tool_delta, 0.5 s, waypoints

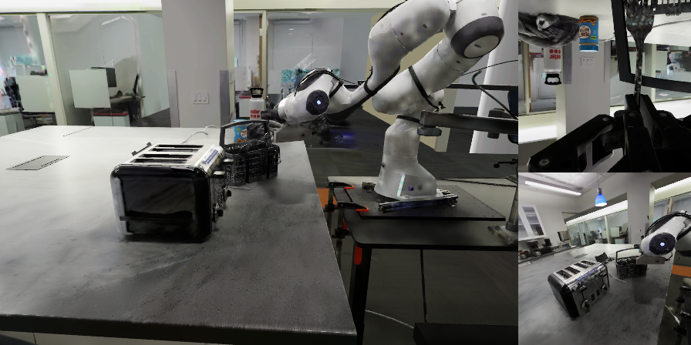R 38 185 1245, -37 25 89, -93 0 -38, 8. Camera 415, 0 31 95, 100 0 0

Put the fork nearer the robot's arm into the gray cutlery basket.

R559500515501499500492
